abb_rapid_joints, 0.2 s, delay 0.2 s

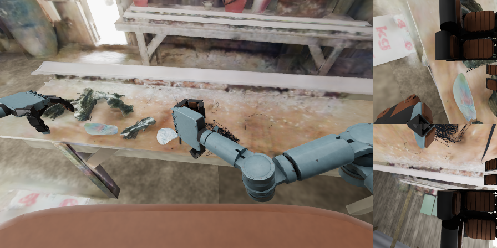R joints 166 -88 -21 101 -8 -61 -166, 454 -60 229, 65 -72 -23, -76 -64 -12, 108, tips -76 -54 120, -108 -177 112, -83 -188 109, -14 -82 61, 5 -92 52. L joints -107 -59 -132 64 -80 -77 -101, 519 531 138, -24 1 -97, 97 -6 -24, 116, tips -79 57 118, -105 187 105, -80 198 102, -12 82 61, 8 92 53. Torso joints 170. Base. Head 0 50. Camera 59 -1 678, 64 0 -77, 0 -100 0
T_ROB_R: MoveAbsJ [165.8,-88.3,-20.8,100.9,-8.1,-60.7,-165.7], vmax, fine, tool0;
T_ROB_R: g_MoveTo 108.2;
T_ROB_R: Set_thumb [-76.1,-54.4,119.9];
T_ROB_R: Set_index [-108.2,-177.1,111.6];
T_ROB_R: Set_middle [-83.1,-188.2,108.5];
T_ROB_R: Set_ring [-14.2,-81.5,61.3];
T_ROB_R: Set_little [5.5,-91.8,52.5];
T_ROB_L: MoveAbsJ [-107.5,-59.2,-131.7,63.6,-80.2,-76.6,-100.6], vmax, fine, tool0;
T_ROB_L: g_MoveTo 116.1;
T_ROB_L: Set_thumb [-78.8,57.1,117.7];
T_ROB_L: Set_index [-105.2,187.1,105.3];
T_ROB_L: Set_middle [-80.0,198.5,102.1];
T_ROB_L: Set_ring [-12.1,82.5,61.2];
T_ROB_L: Set_little [8.2,91.8,52.9];
Set_torso [170.0];
Set_base [0.0,0.0,0.0];
Set_head [0.0,49.9];

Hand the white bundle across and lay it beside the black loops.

T_ROB_R: g_MoveTo 108.0;
T_ROB_R: Set_thumb [-76.2,-53.6,120.2];
T_ROB_R: Set_ring [-14.2,-81.7,61.6];
T_ROB_R: Set_little [5.5,-91.9,52.8];
T_ROB_L: g_MoveTo 115.9;
T_ROB_L: Set_thumb [-79.0,56.5,117.9];
T_ROB_L: Set_ring [-12.1,82.4,61.0];
T_ROB_L: Set_little [8.2,91.7,52.8];
Set_base [19.5,-4.3,0.0];
Set_head [0.0,49.8];
